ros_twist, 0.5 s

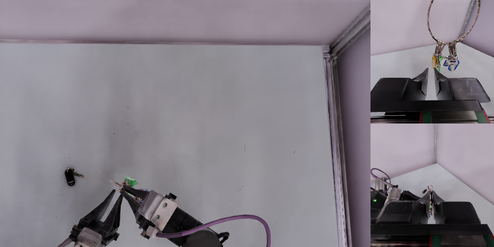R 334 -27 297, 52 85 -2, 85 -52 -1, 7. L 321 21 148, 91 -39 12, -39 -92 2, 15. Camera 322 -140 1016, 20 0 -98, 2 -100 0

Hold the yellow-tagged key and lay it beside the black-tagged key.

right_twist: {linear: {x: 0.000, y: 0.000, z: 0.000}, angular: {x: 0.00, y: 0.00, z: 0.00}}
right_gripper: {position: 0.003}
left_twist: {linear: {x: 0.000, y: 0.000, z: -0.002}, angular: {x: 0.01, y: 0.00, z: 0.00}}
left_gripper: {position: 0.016}
